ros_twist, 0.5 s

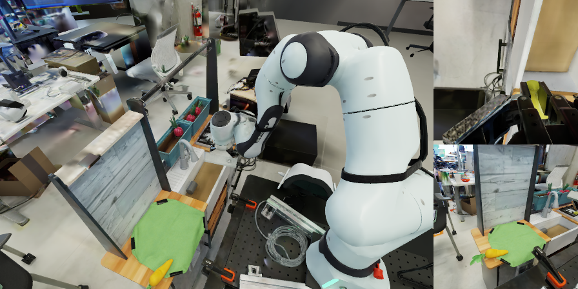R 481 -331 130, 7 -33 -94, 98 19 1, 13. Camera 218 343 911, 30 -66 -69, -91 -41 0

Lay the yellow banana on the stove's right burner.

twist: {linear: {x: 0.029, y: -0.141, z: 0.001}, angular: {x: -0.10, y: -0.04, z: 0.14}}
gripper: {position: 0.000}
